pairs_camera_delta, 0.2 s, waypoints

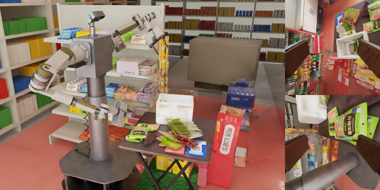R -89 153 1722, 40 30 87, -15 95 -26, 84. L 144 -344 1975, 43 84 -32, -74 53 41, 83. Camera 909, 0 -94 -34

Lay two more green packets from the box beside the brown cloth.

done
